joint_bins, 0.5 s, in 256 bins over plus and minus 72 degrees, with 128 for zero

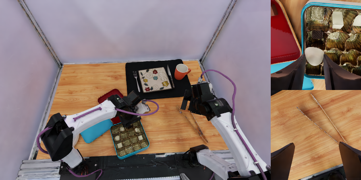R joints 11 58 59 -59 19 26, 229 -304 184, 55 -23 -80, -35 -94 3, 84. L joints -52 95 72 -52 5 16, 199 46 93, 10 -27 -96, -93 -37 1, 32. Camera -99 23 874, 55 -3 -83, -5 -100 1

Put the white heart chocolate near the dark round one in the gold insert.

128 128 128 128 128 128 255 107 128 124 133 125 117 55
